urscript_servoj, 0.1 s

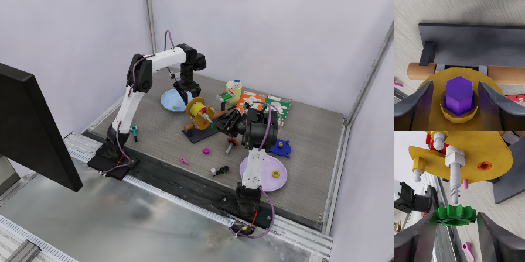R joints 16 92 28 51 -56 49, 269 -61 140, 29 95 -13, 44 -25 -86, 40. L joints -22 125 119 -87 0 -83, 360 122 138, -5 1 -100, 87 -49 -5, 41. Camera -623 -412 1006, 65 33 -69, 45 -89 0
servoj([0.2810, 1.6135, 0.4821, 0.8971, -0.9717, 0.8634]) # right
rq_move(138) # right
servoj([-0.3836, 2.1749, 2.0760, -1.5225, -0.0004, -1.4445]) # left
rq_move(135) # left

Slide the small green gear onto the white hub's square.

rq_move(255) # right
servoj([-0.3851, 2.1366, 2.0304, -1.4576, 0.0010, -1.4457]) # left
rq_move(138) # left
